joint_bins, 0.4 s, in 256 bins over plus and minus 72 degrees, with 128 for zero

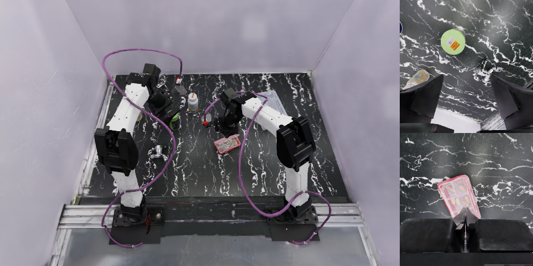R joints 31 117 95 -59 -23 -61, 331 -57 68, -9 40 -91, 99 10 -5, 0. L joints -10 108 104 -71 17 48, 380 211 165, 18 -33 -92, -87 -49 0, 86. Camera -162 48 952, 50 1 -87, -1 -100 -2

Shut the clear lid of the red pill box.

129 122 107 143 128 128 0 128 128 128 128 128 128 255
